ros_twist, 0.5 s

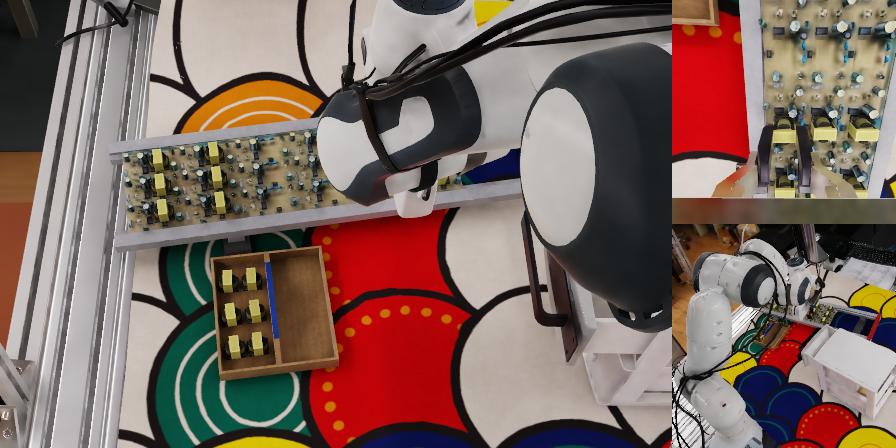R 589 110 68, 11 2 -99, 98 15 11, 17. Camera -7 207 892, 54 -3 -84, -2 -100 2

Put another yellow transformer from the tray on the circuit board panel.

twist: {linear: {x: 0.002, y: 0.000, z: -0.007}, angular: {x: 0.00, y: 0.00, z: 0.00}}
gripper: {position: 0.013}
